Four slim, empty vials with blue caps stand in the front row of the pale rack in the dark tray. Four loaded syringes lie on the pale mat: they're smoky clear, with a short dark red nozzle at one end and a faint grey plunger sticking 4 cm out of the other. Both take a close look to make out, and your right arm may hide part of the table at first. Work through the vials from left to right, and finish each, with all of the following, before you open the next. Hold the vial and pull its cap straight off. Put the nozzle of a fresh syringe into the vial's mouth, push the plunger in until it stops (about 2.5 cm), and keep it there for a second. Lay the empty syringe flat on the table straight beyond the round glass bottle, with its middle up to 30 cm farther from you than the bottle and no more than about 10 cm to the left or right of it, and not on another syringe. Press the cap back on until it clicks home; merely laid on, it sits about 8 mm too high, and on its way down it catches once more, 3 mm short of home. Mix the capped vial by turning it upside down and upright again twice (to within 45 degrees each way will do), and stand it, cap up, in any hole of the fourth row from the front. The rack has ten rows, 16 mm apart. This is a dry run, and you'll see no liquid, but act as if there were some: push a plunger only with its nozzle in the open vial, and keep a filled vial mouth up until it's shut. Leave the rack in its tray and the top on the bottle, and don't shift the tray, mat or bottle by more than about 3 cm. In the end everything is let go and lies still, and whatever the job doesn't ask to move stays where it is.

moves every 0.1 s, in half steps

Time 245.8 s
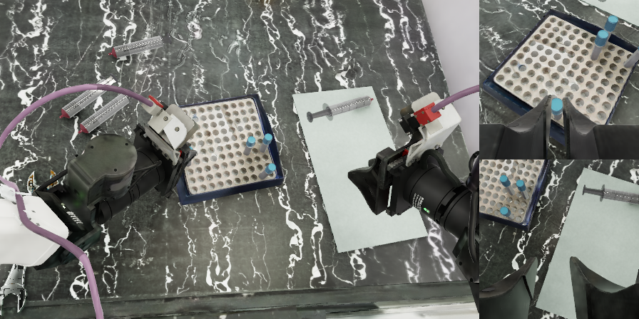C565 R565635310457551575586497551036 L502655324564529571574499433014

R531474548521546491500 L500500500500500500516
R507460558538558496500 L500502500500500500515
R477452557552562505500
R434442540566560532487 L498498500
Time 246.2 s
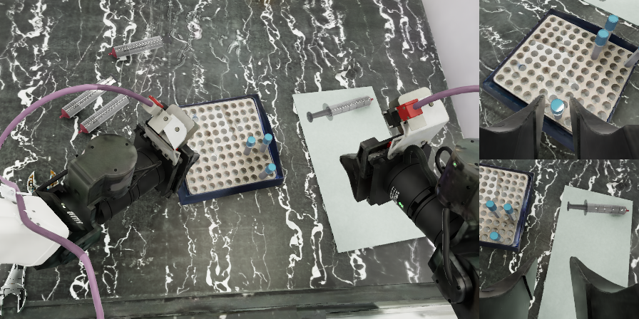C565 R560633315471541586592488537035 L502656324564529571574499433029

R410424533577562554487 L500494500502500498500
R407450513570558574490 L500478500506500496500
R414472497559556585500 L500462500508500492500
R445558485531548562500 L502444494511504491500
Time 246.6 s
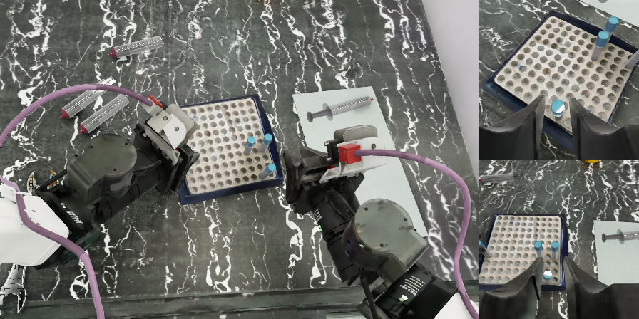C565 R539636313476514596597499524024 L502655324564528571574499433029

R461618474510542535500 L505424488515508489500
R484620471501532514500 L522426473512522495500
R503598478498526504500 L536448460506536502500
R520522497507522512500 L573476448499560512500
